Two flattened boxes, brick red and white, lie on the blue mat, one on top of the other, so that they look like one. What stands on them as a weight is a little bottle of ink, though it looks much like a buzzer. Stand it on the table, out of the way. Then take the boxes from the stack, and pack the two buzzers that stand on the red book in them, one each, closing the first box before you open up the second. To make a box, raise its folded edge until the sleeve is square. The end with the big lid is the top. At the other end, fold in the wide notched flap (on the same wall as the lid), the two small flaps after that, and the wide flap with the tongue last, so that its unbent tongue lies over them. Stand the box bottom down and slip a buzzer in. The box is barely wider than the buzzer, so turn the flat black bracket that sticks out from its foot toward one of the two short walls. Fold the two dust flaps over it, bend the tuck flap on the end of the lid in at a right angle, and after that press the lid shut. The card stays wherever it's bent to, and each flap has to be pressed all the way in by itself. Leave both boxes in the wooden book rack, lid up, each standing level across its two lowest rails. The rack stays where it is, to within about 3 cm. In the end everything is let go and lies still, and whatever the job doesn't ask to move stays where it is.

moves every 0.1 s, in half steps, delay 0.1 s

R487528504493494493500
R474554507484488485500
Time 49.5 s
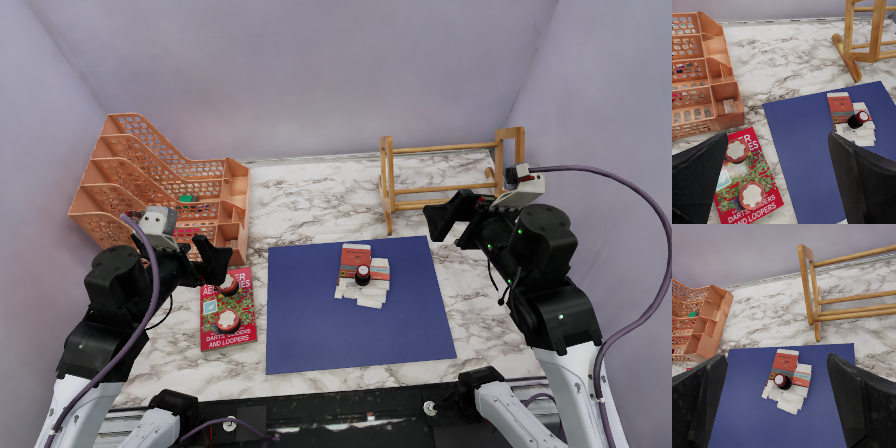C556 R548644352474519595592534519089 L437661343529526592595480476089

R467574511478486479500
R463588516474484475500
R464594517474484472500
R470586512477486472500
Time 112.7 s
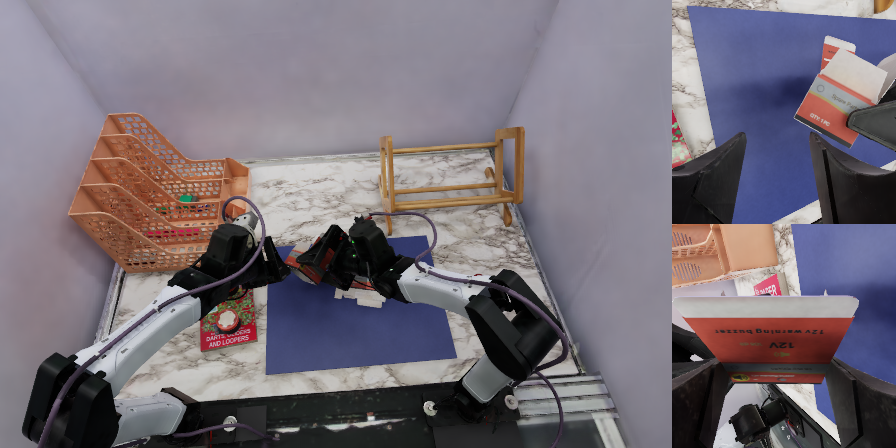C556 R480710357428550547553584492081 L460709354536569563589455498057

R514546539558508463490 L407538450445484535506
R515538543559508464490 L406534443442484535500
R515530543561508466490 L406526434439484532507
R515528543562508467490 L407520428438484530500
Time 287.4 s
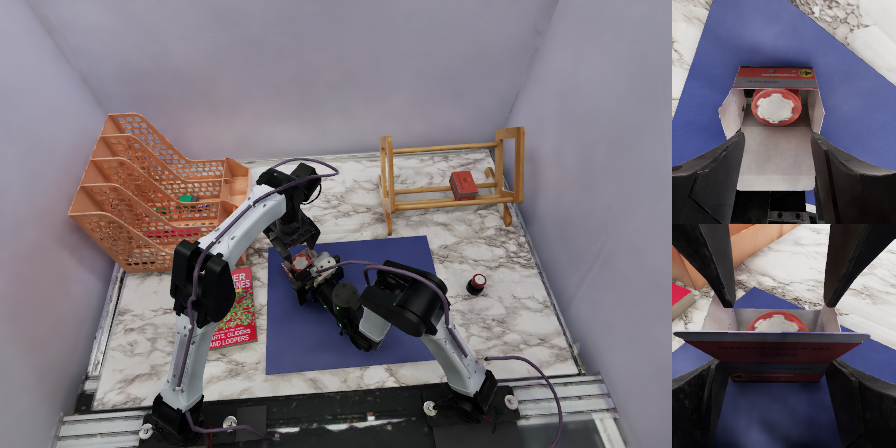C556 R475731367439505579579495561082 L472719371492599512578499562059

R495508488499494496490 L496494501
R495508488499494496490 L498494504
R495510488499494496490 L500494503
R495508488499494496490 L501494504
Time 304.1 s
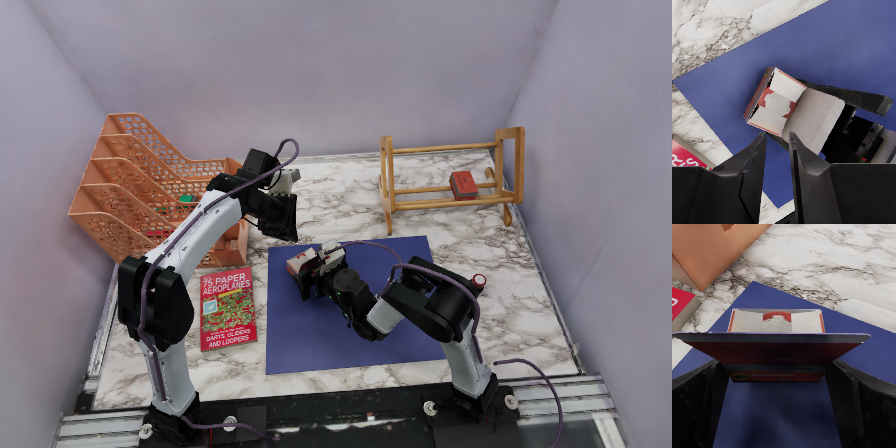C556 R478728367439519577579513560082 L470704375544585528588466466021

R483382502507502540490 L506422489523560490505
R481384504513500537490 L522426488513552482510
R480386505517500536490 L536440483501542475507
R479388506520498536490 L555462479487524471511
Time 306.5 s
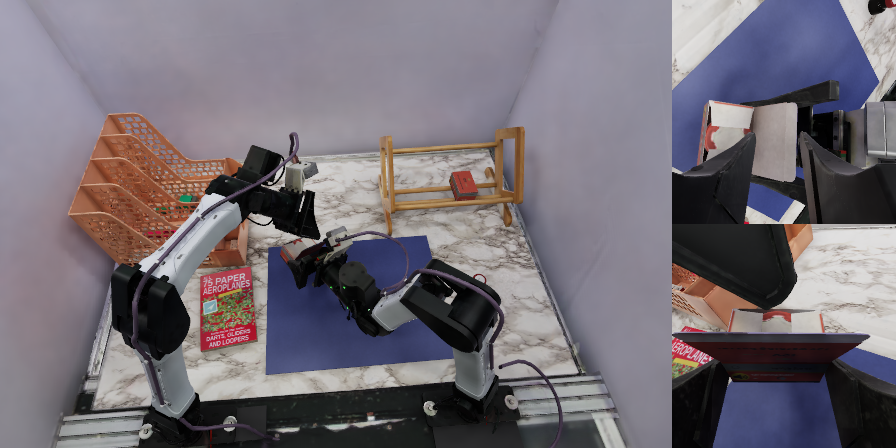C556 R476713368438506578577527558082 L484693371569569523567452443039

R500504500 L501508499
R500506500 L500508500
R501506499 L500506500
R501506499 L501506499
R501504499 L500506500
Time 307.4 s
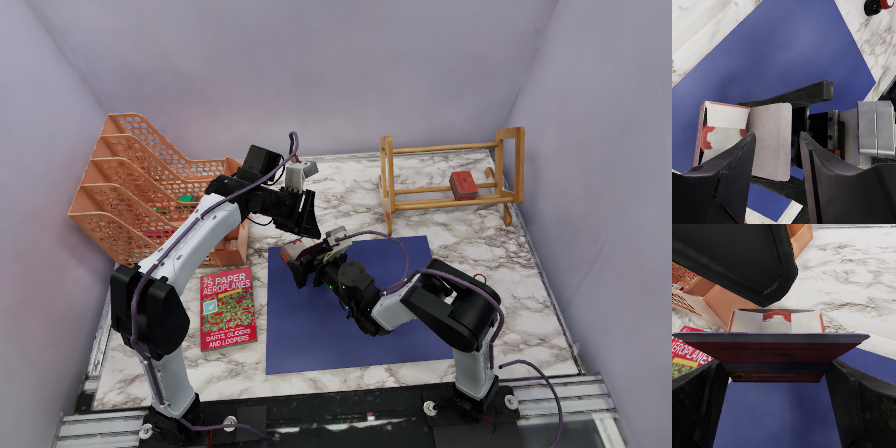C556 R476713368438507578577526558082 L484693370569569522567451444039

L499508501
L499508501
L499506501
L499506501
L499506501
L499504501
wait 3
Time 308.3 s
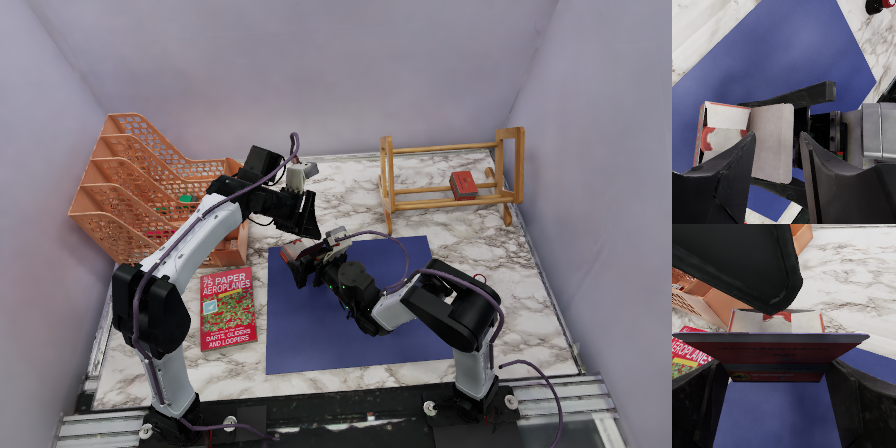C556 R476713368438507578577526558082 L484694370569569522567451444039

hold
L502504493501504499500
L505510485503506497500
L505514479503508494500
L505514476505508493500
L509498481512508492500
L509486483517508489500
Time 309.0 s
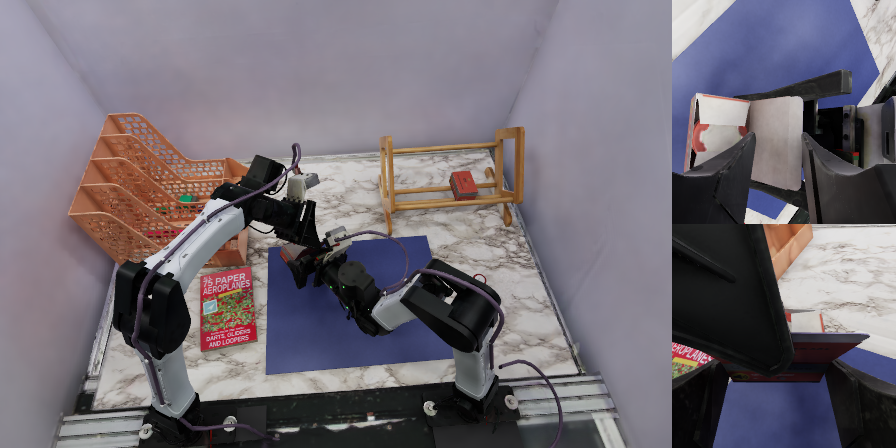C556 R476714368438507578577526558082 L484701367569570517566448446040

L509474489519506491500
L509468495517506492500
L510464502517504492500
L508464500516504494500
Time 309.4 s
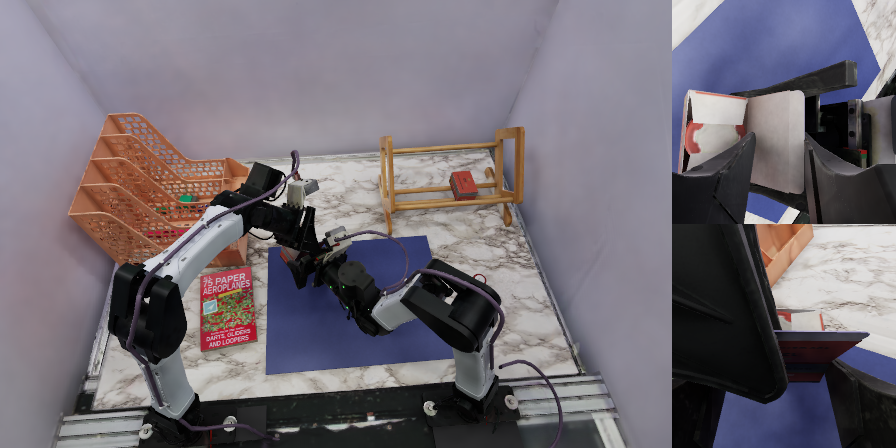C556 R476714368438507578577526559082 L484703365571569517564447444040

L495472515514504495500
L479478530513502496500
L480480529511502498500
L477478535509500498500
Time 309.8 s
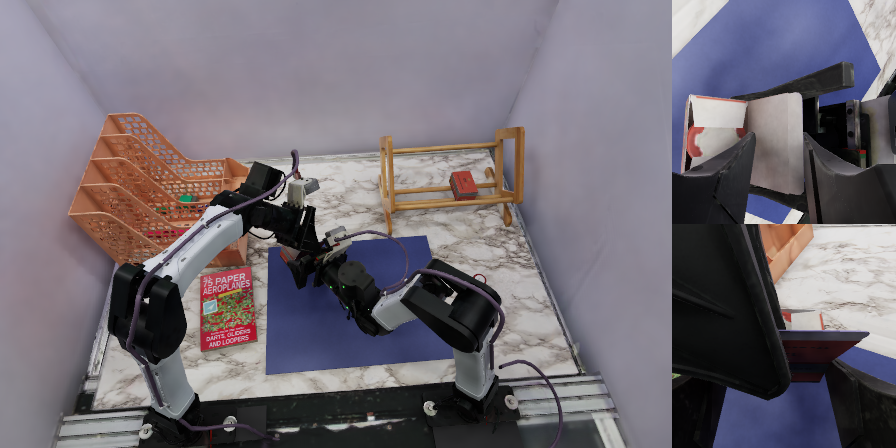C556 R476713368438507578577526559082 L484702366572568517563448442040

L477480537
L474480537510500502500
L470486536511500503500
L472486520525502509496
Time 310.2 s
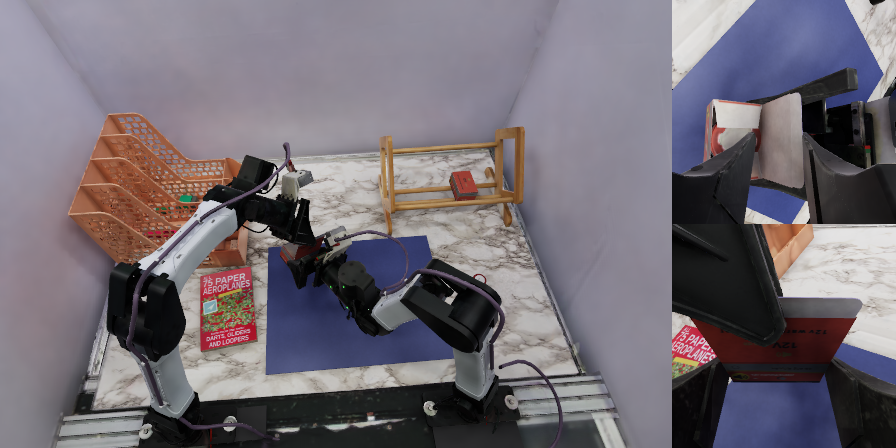C556 R476713368438507578577526559082 L481699370572566520562450440040

L477482508539504513500
L485474495552504515493
L489462485562502514500
L499456496555500509500
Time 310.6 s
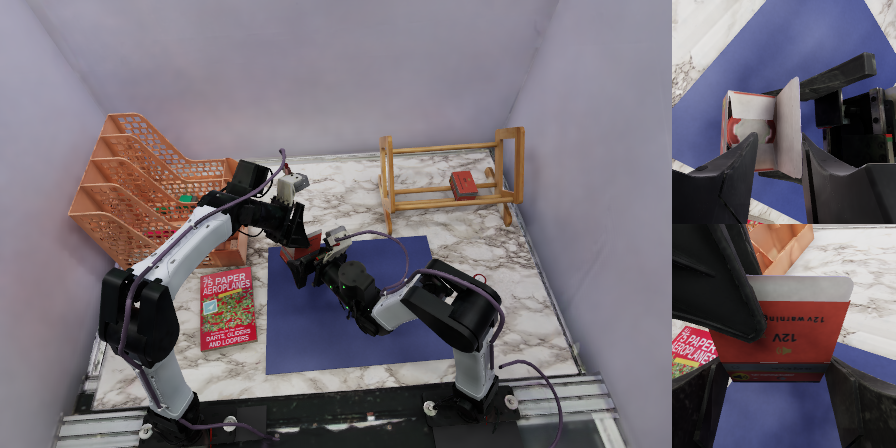C556 R476713368438506578576527559082 L477700369570567526563460434034

R500504500 L504460513541500506500
R500504500 L499474528525496504500
R500504500 L493492528514494503500
R500504500 L492496521511494503500
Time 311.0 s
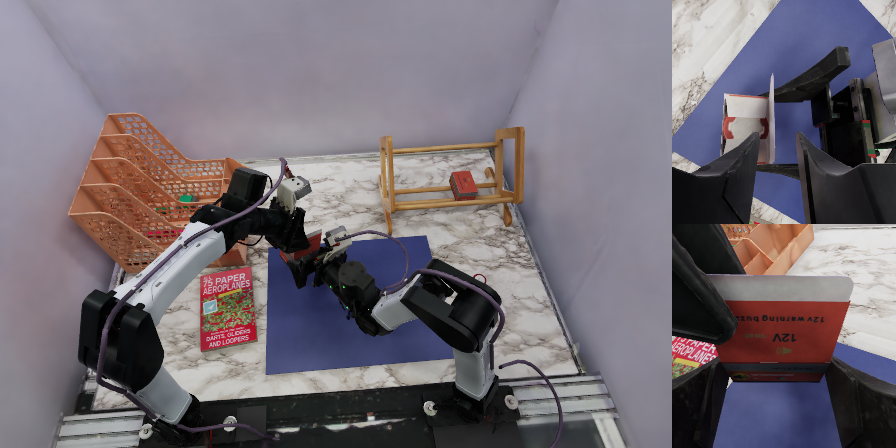C556 R476713368438506578576527559082 L478696367569563535562472426033

L494496520510494502500
R500504500 L495498515508496503500
L495500510
L497502503
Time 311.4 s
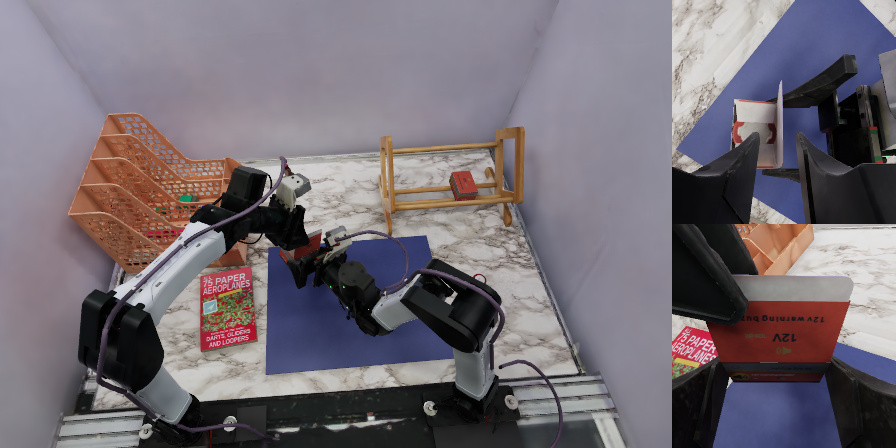C556 R476713368438506578576527559082 L478695369568562538563476426033

hold
hold
hold
hold
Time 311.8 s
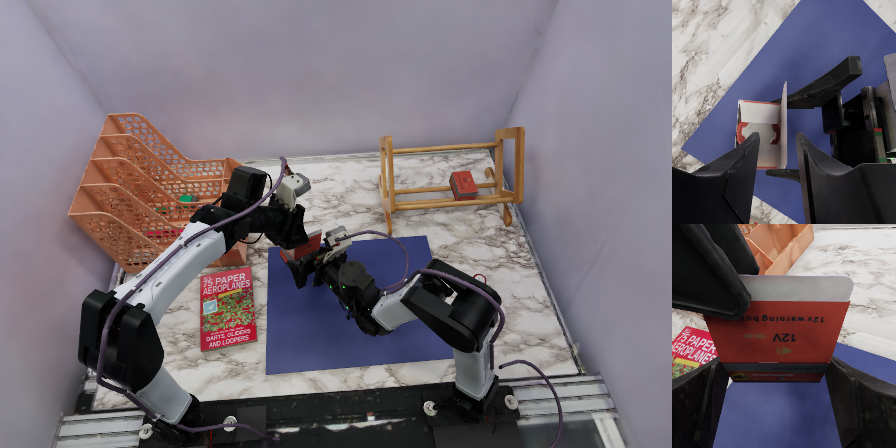C556 R476713368438506578576527559082 L478695370567562539564477427033

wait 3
L503496494
L506494489501498501500
L509490486
L510488485503498503500
L509484489
L505482493
L503484494
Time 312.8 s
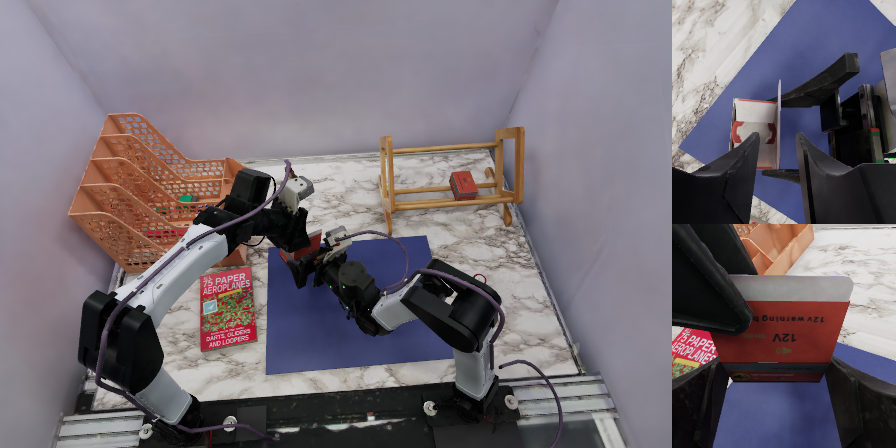C556 R476713368438506578576527559082 L479696369566564540564479426033

L503488494
L503486494
L503488494
L503490494
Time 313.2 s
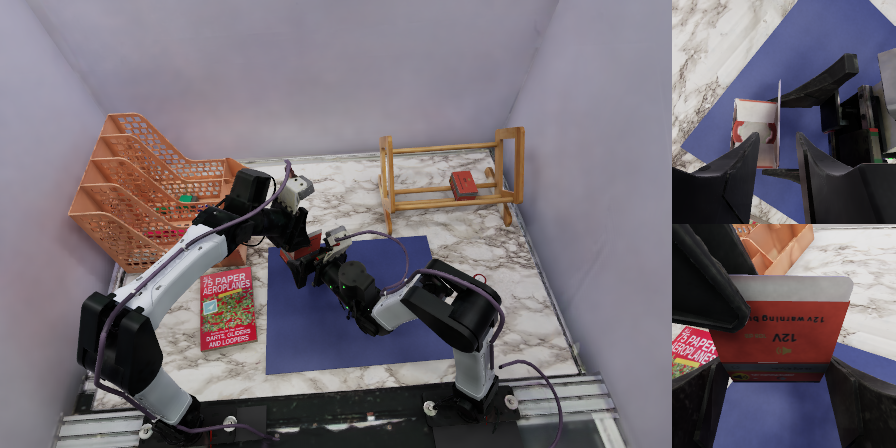C556 R476713368438506578576527559082 L479695369566563541565480426033

L502496496
hold
hold
hold
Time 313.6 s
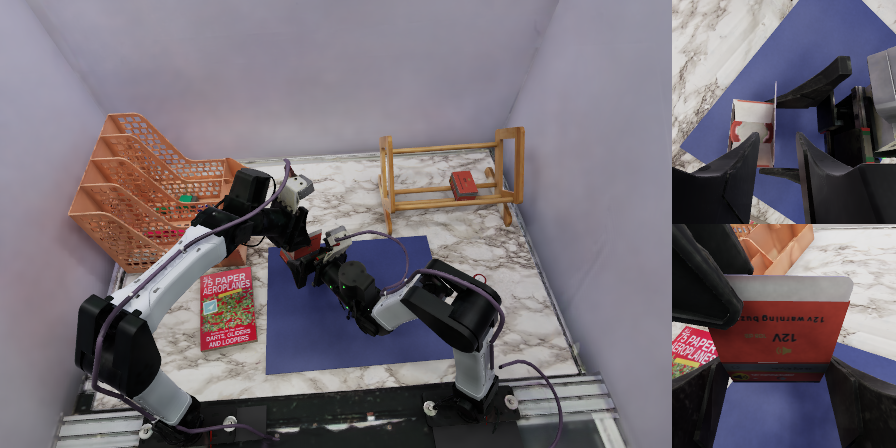C556 R476713368438506578576527559082 L479694368566563541565479427033

L499502499499500501483
L499502499499500501483
L500502500499500501488
hold
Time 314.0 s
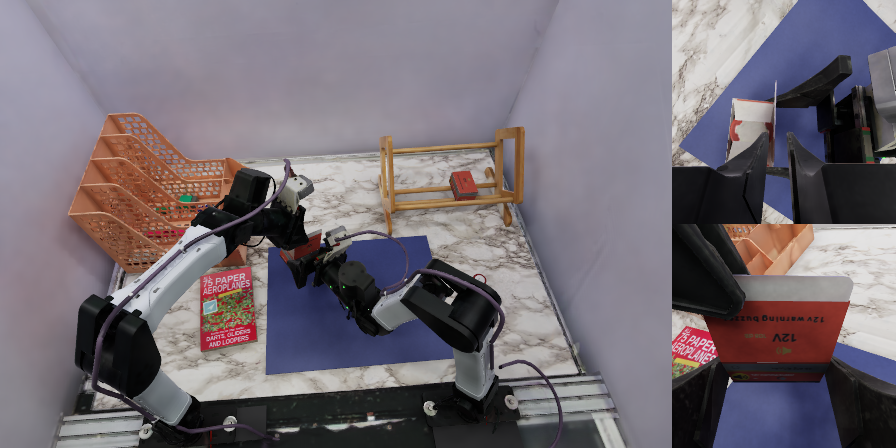C556 R476713368438506578576527559082 L479694368566563541565479427016

hold
hold
L501498501500500500484
L500498503501500499484
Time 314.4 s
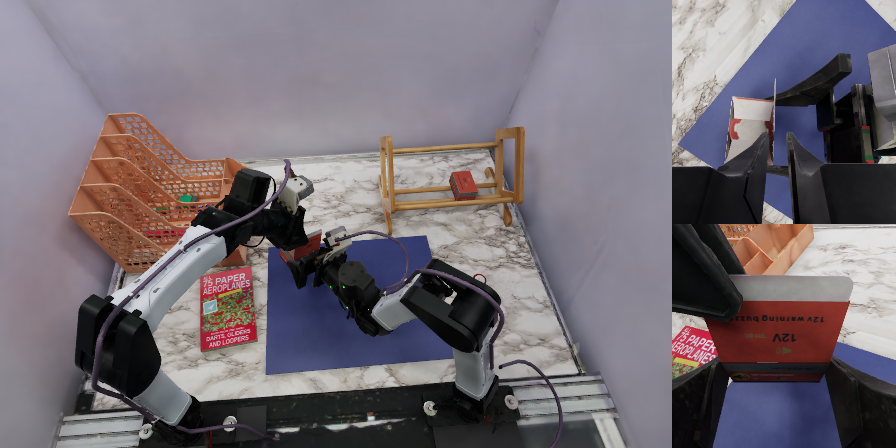C556 R476713368438506578577527559082 L479694368566563541565479427013

L501498504501500499491
L501498504
L501498504
L501498504
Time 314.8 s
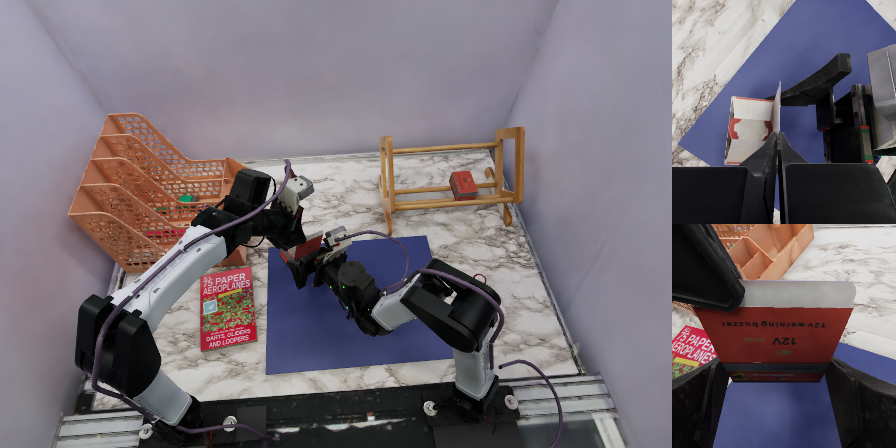C556 R476713368438506578576527559082 L479694368566564540565479427001

L501498504
L501498504
L498502504489494488500
L495504507477490478500
L494510508466486469500
L491518511458482463500
L491520514453482461500
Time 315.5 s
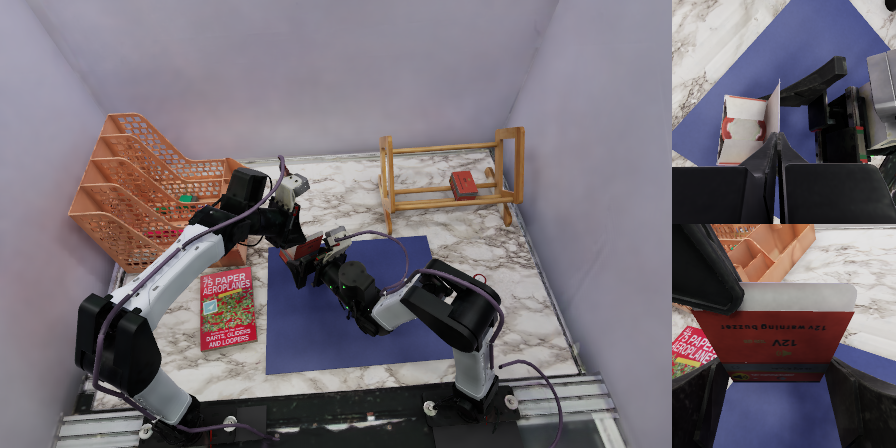C556 R476713367437506578576526559082 L479694367569562537566467432001

L492524512452482463500
L495524510452482463500
L495522507452482463500
L497522506453482464500
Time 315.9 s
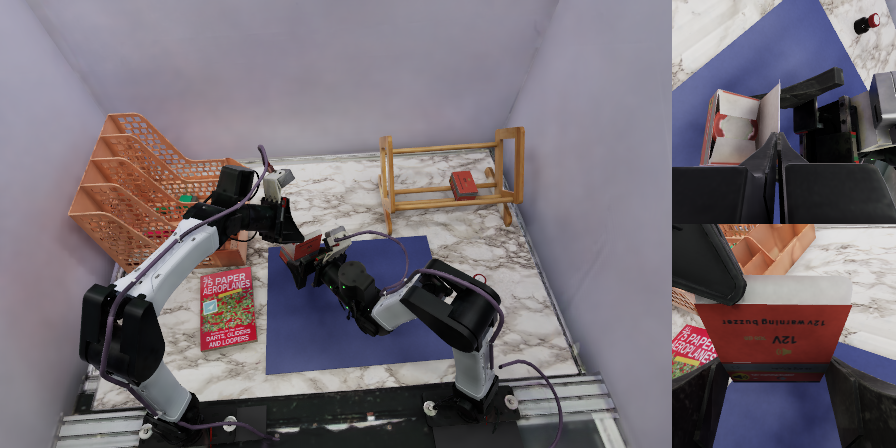C556 R476713367437506578576526559082 L477695369577556532563444447001

L496522504453482464500
L494522505453484464500
L494524505453484464500
L493524504453484464500
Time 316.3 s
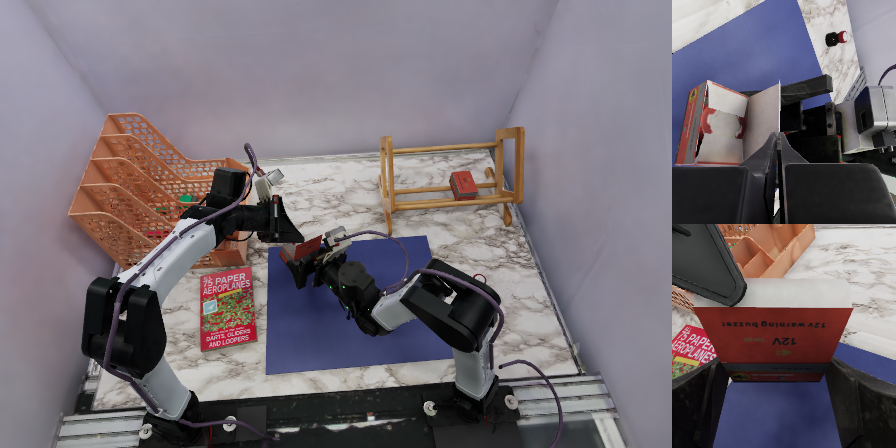C556 R476713368437506578576526559082 L477695369583549527556425465000

L493524504453484464500
L491524502453484464500
L490524504453484464500
L491524502453484464500
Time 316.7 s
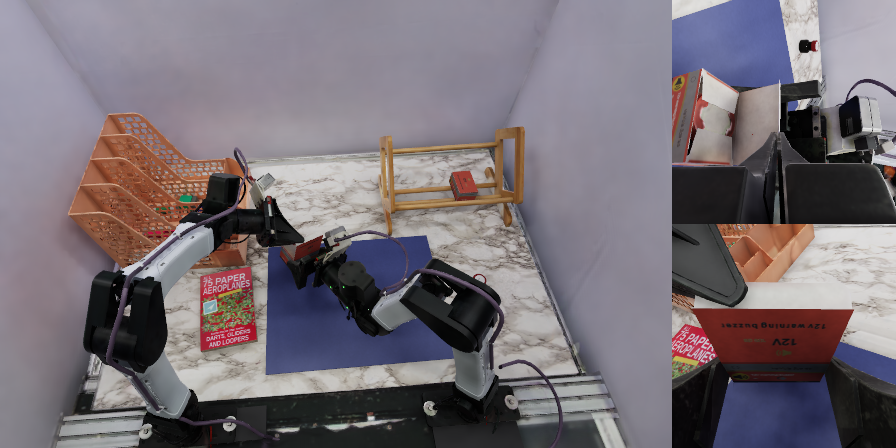C556 R476714368438507578576526559082 L477696369588540525544411487001

L491524502453484464500
L490524501453484464500
R500496500 L490524501455484466500
R500496500 L492524500455486466500
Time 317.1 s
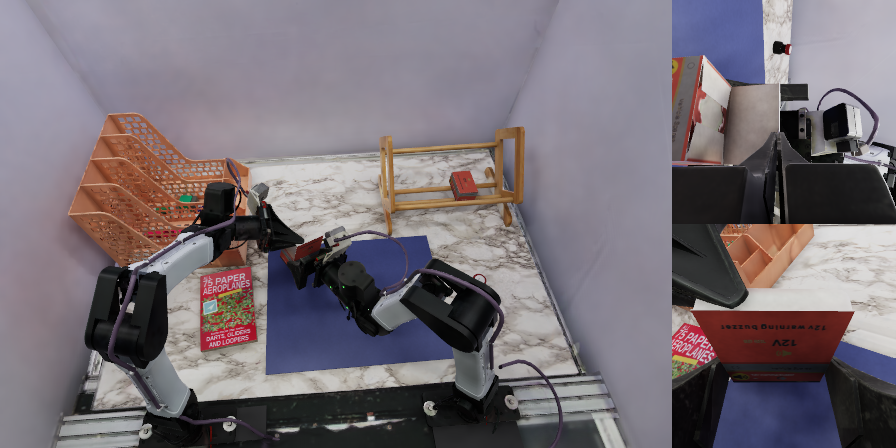C556 R476714367438507578577526559082 L477698368592530525529405509001

R500494500 L492524500455486466500
R500494500 L492522500466490475500
R497494500 L492520500478494485500
R497492500 L494514497490500495521
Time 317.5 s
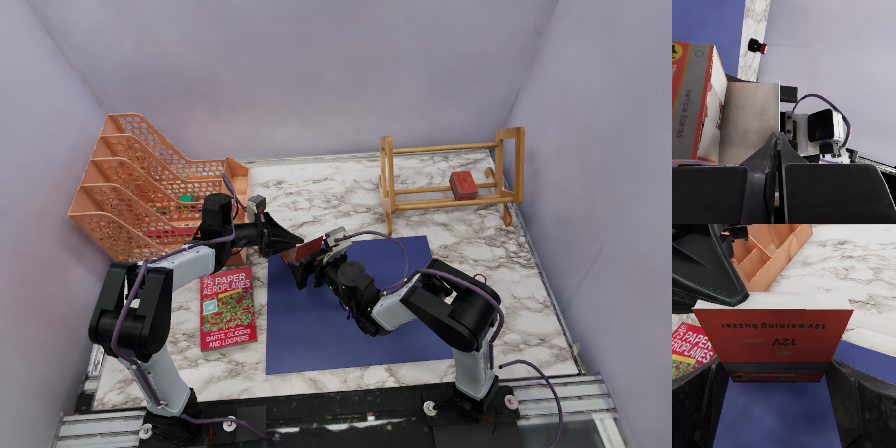C556 R476714368438508578577526558082 L477699369594522527514405528000

R497492500 L497514494500502503521
R497496500 L500504497515506510532
L503492500528508518516
L506488500537510526512
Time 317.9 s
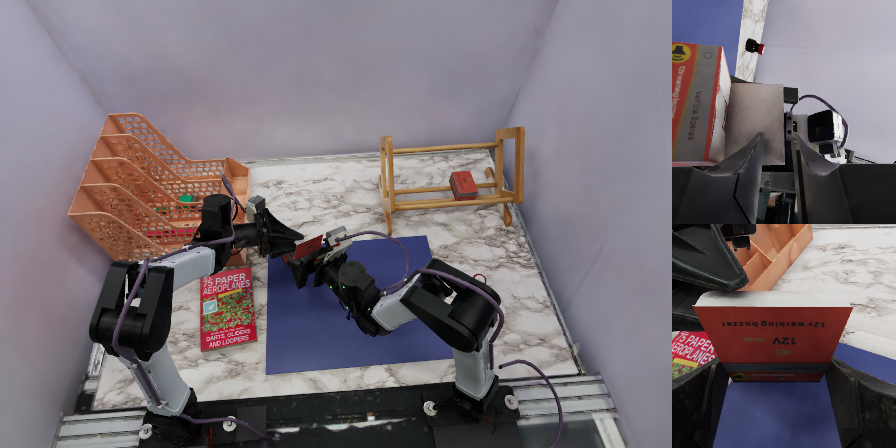C556 R476713368438506578577527558082 L476699369594522527514405528029

L507482499545514531500
L507486490547516536500
L503492489548516537500
L499500487547516539500
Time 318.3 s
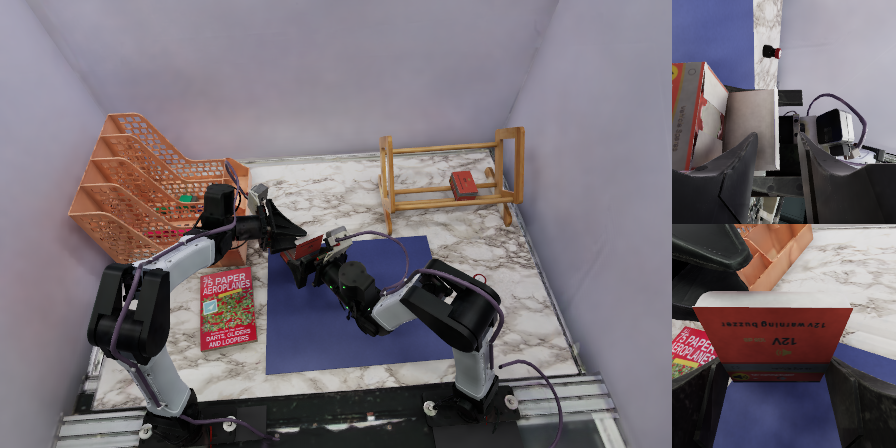C556 R476713368438506578577527558082 L478697370592528526527404508036

L496506487545516540500
L496504487545518540505
L496500487547518541505
L495496488548518540505
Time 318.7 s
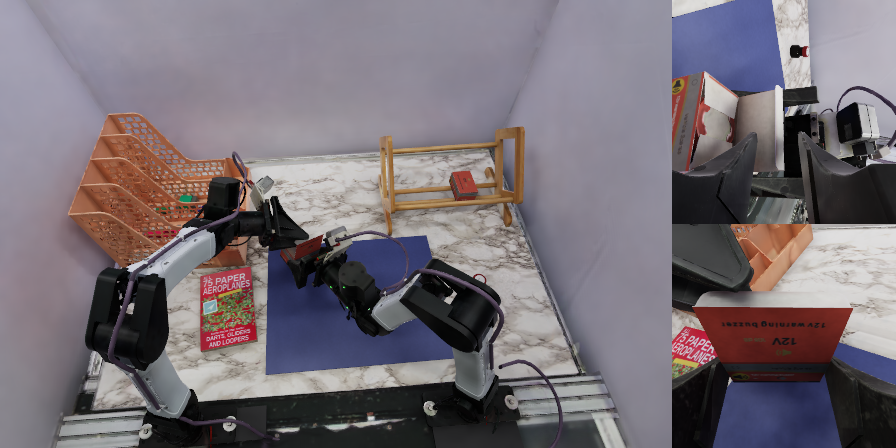C556 R476713368438506578577527558082 L478698369589538526542410487038

L493494490548518540500
L493494490548518540500
L493494493548518540500
L493494493548518540500
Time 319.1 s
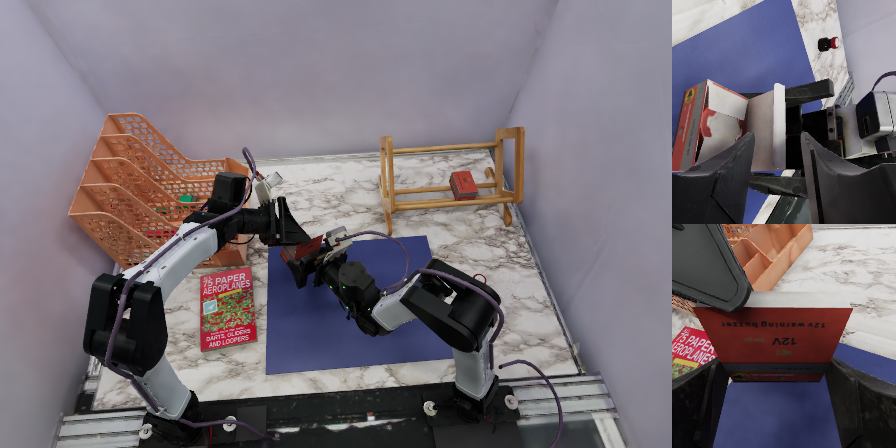C556 R476713368438506578577527558082 L478698369584547528555424466041

L492492494548518540500
L490496495544514536500
L490502495538512533500
L489504497531510528500
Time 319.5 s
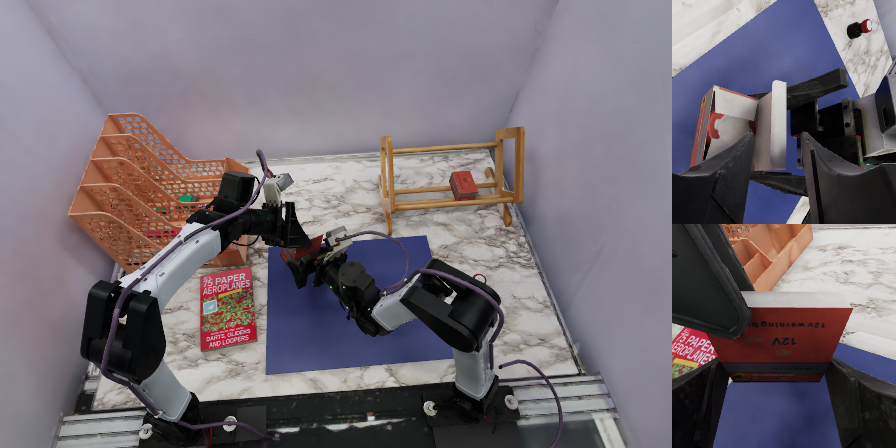C556 R476713368438506578577527558082 L479698368578554532562442448041

L487506495522506521500
L489508494511504515500
L490506493507504510500
L490504490504504507500
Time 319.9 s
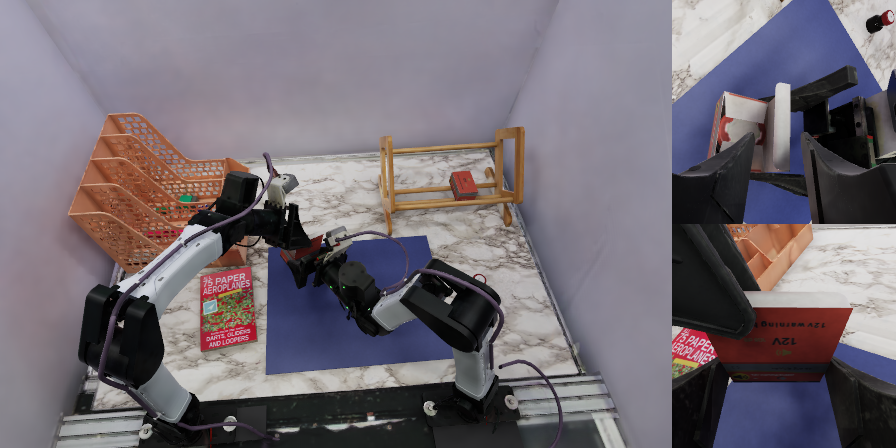C556 R476713368438506578577527558082 L478698369574557536565453441041

L492502488503504506500
L495502488
L495502488
L496502490
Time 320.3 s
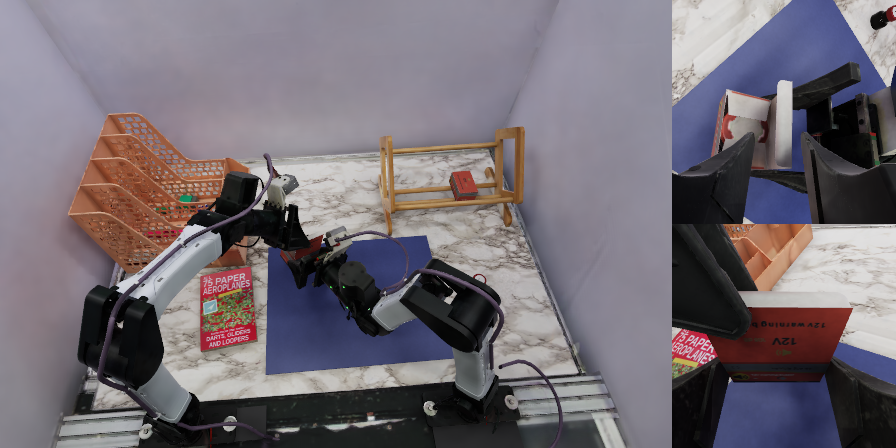C556 R476713368438506578577527558082 L477698369573558536566455440041

L499504493
L499508496
L500510497
L500510497
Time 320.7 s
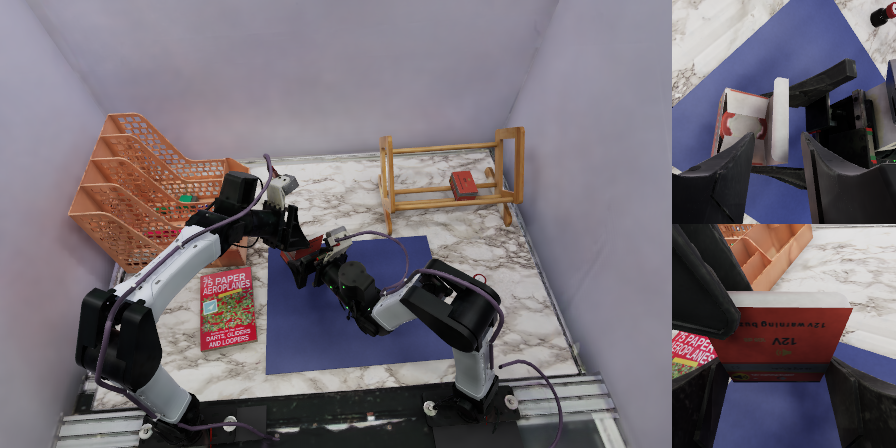C556 R476713368438507578577527558082 L477697368573558536565456438041

L499508499
L500504500
hold
hold
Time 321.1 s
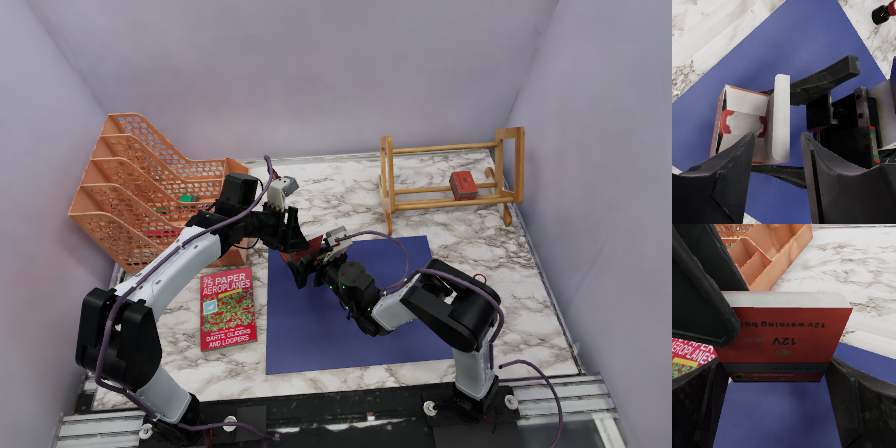C556 R476713368438506578577527558082 L477698368573559535565456439041

hold
L485512522504502502500
L467526544508504506500
L461528555513506505500
L459530562514506503500
L469520561514506501500
L476506560516508496500
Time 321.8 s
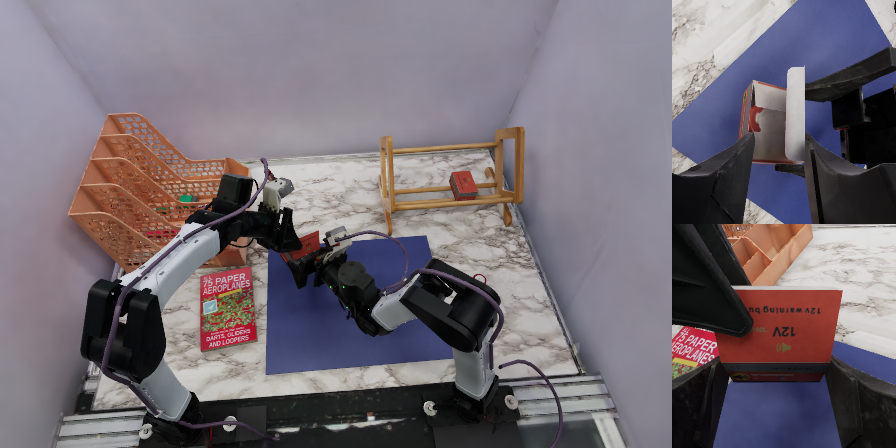C556 R476714368438507578577527558082 L472704372571561535567459438041

R500496500 L484510550513506496500
R500494500 L487514539510504493500
R500494500 L490514528509504495500
R500494500 L493514522506504495500
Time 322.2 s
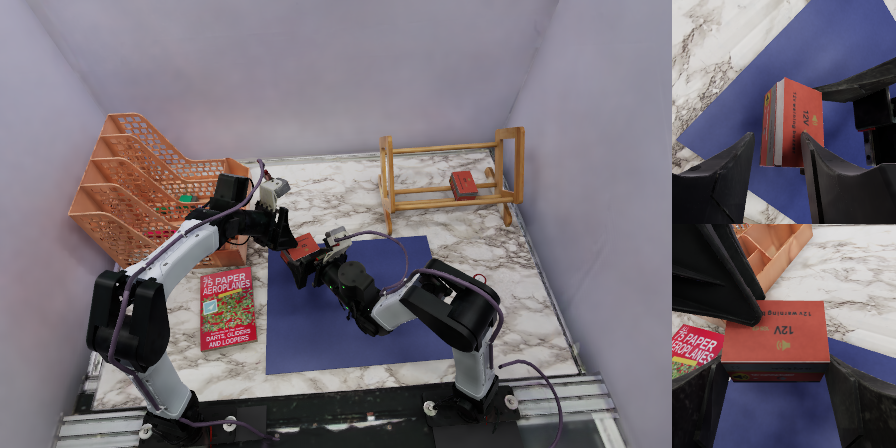C556 R476714368438507578577526558082 L469708375571561536566461436042

R500494500 L494518514503504494500
R500496500 L493524510
R500496500 L491528508
R500494500 L491530508
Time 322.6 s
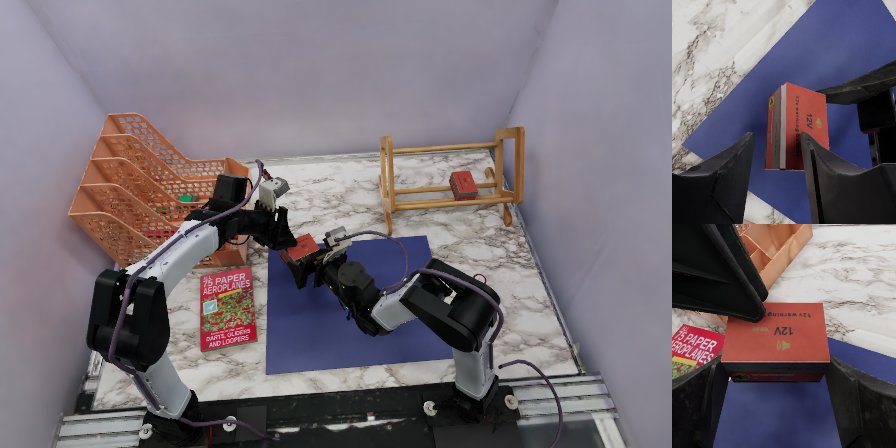C556 R476714368438507578577526558082 L469708376571560537565462434042

R500496500 L493526510
R500496500 L498518510503502497500
R500494500 L501512510504502499500
R500494500 L500512508
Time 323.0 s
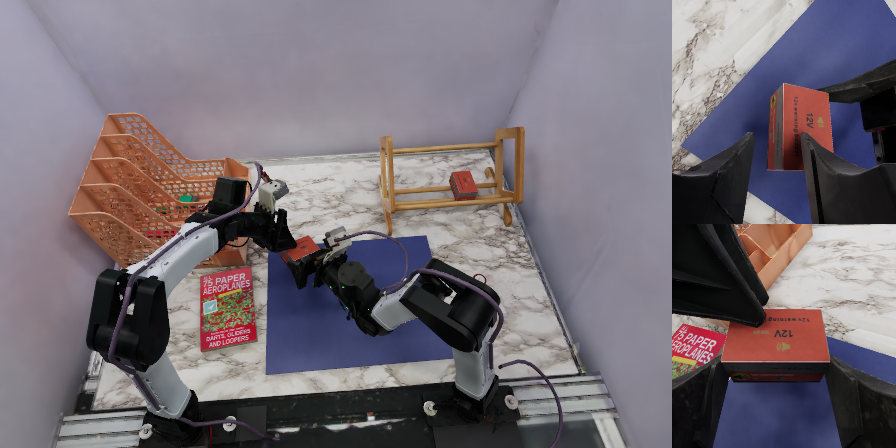C556 R476714368438507578577526558082 L468710376572559537565462434042

R500494500 L500512508
R500494500 L495512510
R500494500 L495512510
R500494500 L494512508
